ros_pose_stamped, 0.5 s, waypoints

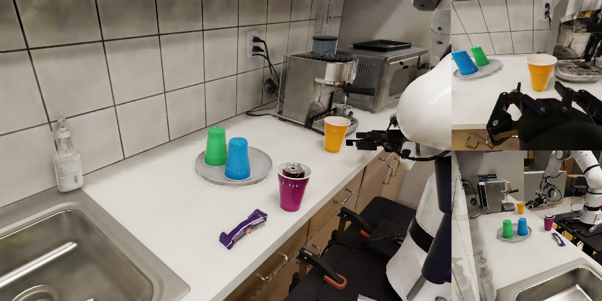R 353 -465 202, 97 4 -24, 3 -100 -3, 86. Camera 5 545 654, 61 -65 -46, -73 -69 0
pose: {position: {x: 0.3529, y: -0.4654, z: 0.2021}, orientation: {x: -0.789, y: -0.002, z: -0.615, w: 0.022}}
gripper: {position: 0.0863}

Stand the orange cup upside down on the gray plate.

pose: {position: {x: 0.3527, y: -0.4816, z: 0.2003}, orientation: {x: -0.784, y: 0.000, z: -0.621, w: 0.005}}
gripper: {position: 0.0866}
